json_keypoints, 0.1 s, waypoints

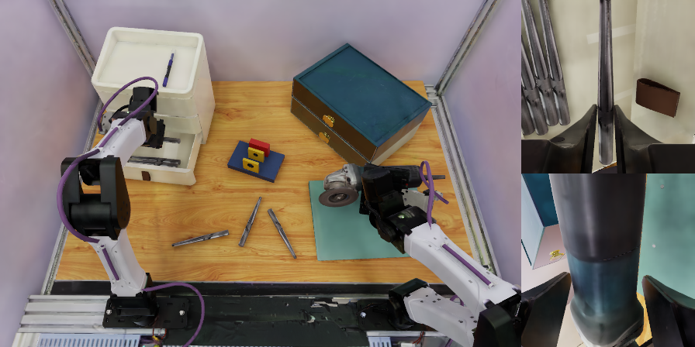R 307 -245 144, 77 -27 -57, -59 -1 -80, 71. L 467 333 98, 46 33 -82, 89 -13 45, 14. Camera -158 15 971, 50 2 -86, 1 -100 -1
{"right": {"points": [213.7, -211.8, 212.6, 333.7, -244.3, 180.8, 279.6, -245.0, 107.6]}, "left": {"points": [411.2, 293.5, 196.4, 481.8, 331.0, 105.2, 451.9, 335.3, 90.1]}}

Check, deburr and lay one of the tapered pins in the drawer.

{"right": {"points": [219.7, -209.0, 221.2, 330.7, -240.7, 180.2, 304.5, -239.6, 138.1]}, "left": {"points": [406.7, 298.1, 160.6, 463.7, 341.6, 63.9, 445.4, 343.9, 56.2]}}
